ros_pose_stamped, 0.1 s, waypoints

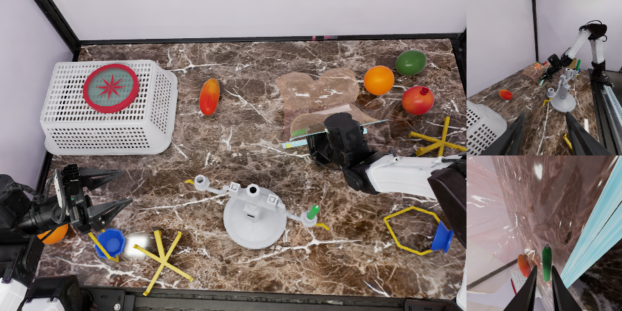R 433 -122 23, 70 38 -60, -59 -15 -79, 21. L 202 258 233, 44 -89 -13, -89 -45 4, 59. Camera -6 -5 850, 41 8 -91, 4 -100 -7
right_pose: {position: {x: 0.4331, y: -0.1220, z: 0.0227}, orientation: {x: -0.731, y: 0.516, z: -0.200, w: 0.400}}
right_gripper: {position: 0.0210}
left_pose: {position: {x: 0.2023, y: 0.2581, z: 0.2326}, orientation: {x: 0.645, y: -0.384, z: 0.555, w: 0.359}}
left_gripper: {position: 0.0589}

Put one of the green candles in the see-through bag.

right_pose: {position: {x: 0.4260, y: -0.1249, z: 0.0280}, orientation: {x: -0.730, y: 0.514, z: -0.206, w: 0.402}}
right_gripper: {position: 0.0201}
left_pose: {position: {x: 0.2026, y: 0.2583, z: 0.2323}, orientation: {x: 0.644, y: -0.383, z: 0.556, w: 0.361}}
left_gripper: {position: 0.0603}
